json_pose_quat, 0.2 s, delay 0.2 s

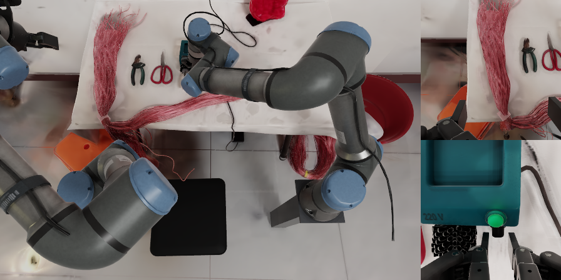R 565 55 48, 21 8 -97, -7 -99 -10, 23. L 372 475 419, 48 1 -87, 2 -100 0, 87. Camera -165 -18 1038, 37 1 -93, 0 -100 -2
{"right": {"position": [0.565, 0.055, 0.048], "rotation": [0.046, -0.993, 0.039, -0.105], "gripper": 0.023}, "left": {"position": [0.372, 0.475, 0.419], "rotation": [0.000, -0.968, -0.010, -0.250], "gripper": 0.087}}

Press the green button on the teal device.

{"right": {"position": [0.565, 0.055, 0.084], "rotation": [0.014, -0.975, 0.032, -0.221], "gripper": 0.000}, "left": {"gripper": 0.088}}
